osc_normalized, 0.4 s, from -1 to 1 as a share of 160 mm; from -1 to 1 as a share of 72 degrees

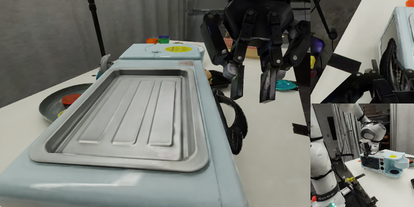R 395 228 217, -15 63 -76, 93 34 10, 30. Camera 402 455 315, 42 -76 -49, -88 -46 -4

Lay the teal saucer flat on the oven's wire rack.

[0.000, -0.002, -0.064, 0.000, 0.000, 0.000, 0.31]
